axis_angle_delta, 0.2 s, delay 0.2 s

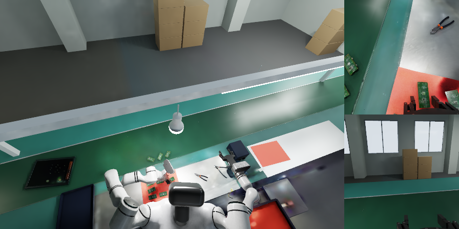R 419 -334 226, 93 24 -28, 25 -97 0, 64. L 272 61 55, 20 -31 -93, -86 -52 -1, 40. Camera -78 63 1262, 62 -1 -78, 3 -100 3

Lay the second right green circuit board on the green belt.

left position: -0.6 -0.6 0.0; rotation: -0.49 -0.17 -0.86 1.2; gripper: 4.0
